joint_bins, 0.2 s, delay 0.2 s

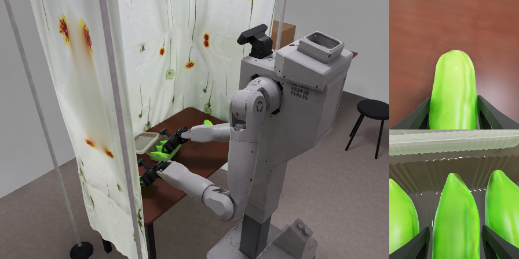R joints -16 0 42 73 -37 -38 -35, 614 116 37, 64 14 -76, 22 -98 0, 55. L joints -17 25 -1 -100 40 33 -23, 503 396 41, 69 18 -70, 26 -97 1, 48. Torso joints -228. Base. Head 0 60. Camera -636 1219 1317, 56 -61 -56, -74 -68 0

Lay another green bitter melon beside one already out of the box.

128 128 128 128 128 128 128 153 128 128 128 128 127 126 129 97 128 128 128 128 128 128
